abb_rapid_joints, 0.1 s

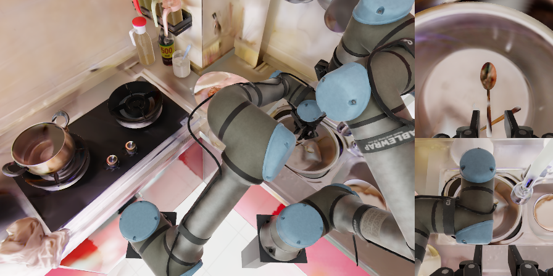R joints -62 -54 -102 -107 73 -291, 311 -304 605, 25 -23 -94, -67 -74 1, 30. L joints -134 -135 -72 -69 92 -157, 431 -362 190, -5 12 -99, 92 39 0, 29. Camera -166 39 1117, 52 0 -85, 2 -100 1
T_ROB_R: MoveAbsJ [-61.5,-53.7,-102.2,-107.0,72.9,-290.9], vmax, fine, tool0;
T_ROB_R: g_MoveTo 30.1;
T_ROB_L: MoveAbsJ [-134.0,-135.2,-71.7,-68.9,91.5,-157.2], vmax, fine, tool0;
T_ROB_L: g_MoveTo 29.4;

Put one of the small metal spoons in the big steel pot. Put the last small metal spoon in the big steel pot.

T_ROB_R: g_MoveTo 29.8;
T_ROB_L: MoveAbsJ [-132.3,-129.4,-72.4,-73.7,91.7,-155.5], vmax, fine, tool0;
T_ROB_L: g_MoveTo 29.6;
